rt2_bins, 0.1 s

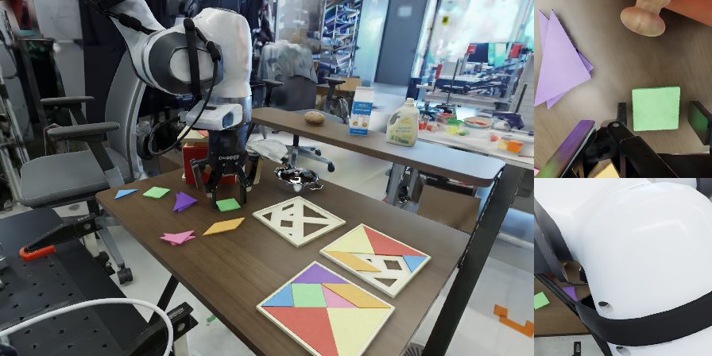R 592 99 11, 0 0 -100, 93 -35 0, 60. Camera 249 -348 318, 65 64 -41, 71 -70 4

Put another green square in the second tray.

0 128 128 128 128 128 128 195
